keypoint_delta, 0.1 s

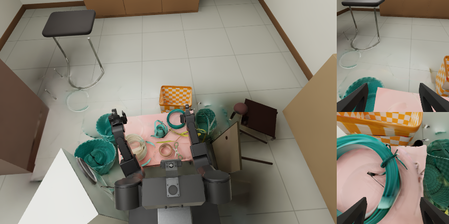R 112 1299 781, -5 81 59, 100 0 9, 66. L -371 1075 688, -23 29 93, 97 1 24, 63. Camera 1383, -2 84 54, 100 3 0

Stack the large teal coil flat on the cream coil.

R500499501495500499504500500 L501500500506499501497501500
